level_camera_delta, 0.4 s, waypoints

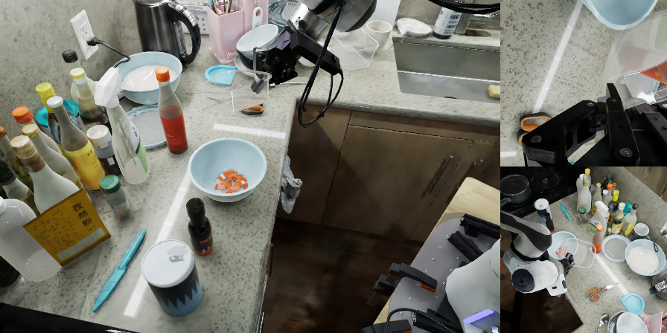R 18 481 696, -57 81 -11, -78 -58 -24, 7. Camera 666, 0 74 67, 100 0 0

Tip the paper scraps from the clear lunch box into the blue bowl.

R477550562558482517494
